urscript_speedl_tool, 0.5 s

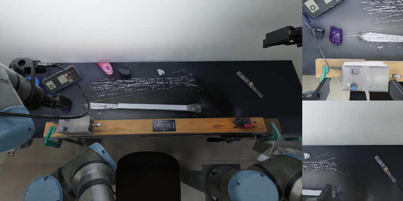R 352 361 309, 0 89 46, 100 -1 2, 88. L -325 546 190, 0 99 11, 100 -1 3, 88. Camera 775, 1 93 37, 100 -1 0

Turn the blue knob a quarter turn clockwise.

speedl(in_tool([0.000, 0.000, 0.000, 0.00, 0.00, 0.00]), a=5) # right
rq_move(0) # right
speedl(in_tool([-0.050, 0.015, 0.056, 0.02, -0.13, 0.02]), a=5) # left
rq_move(0) # left
